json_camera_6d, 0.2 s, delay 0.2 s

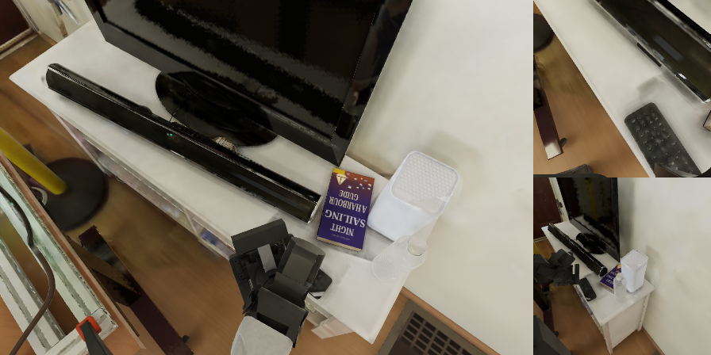R 4 199 696, -19 -17 97, 94 -32 13, 73. Camera 777, 2 -46 -89
{"arm": {"position": [0.004, 0.199, 0.696], "rotation": [-0.284, -0.932, -0.224, 0.939, -0.318, 0.133], "gripper": 0.073}}

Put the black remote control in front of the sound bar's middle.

{"arm": {"position": [0.038, 0.199, 0.691], "rotation": [-0.493, -0.837, -0.236, 0.775, -0.546, 0.318], "gripper": 0.073}}
